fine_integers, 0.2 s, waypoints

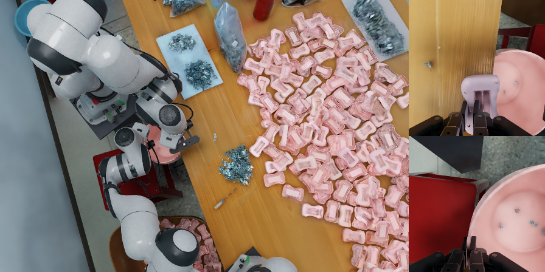R -51 214 -85, 0 0 -100, 97 -26 0, 6. L 117 157 18, 2 1 -100, -97 22 -2, 12. Camera 42 -102 1343, 11 14 -98, 77 -63 0
-5082,21357,-8498,24901,19087,13,632,11749,15742,1799,-19469,24390,-72,1167

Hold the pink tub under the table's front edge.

-5066,21344,-8494,24892,19097,38,0,10148,16737,2941,-19649,24168,-364,40
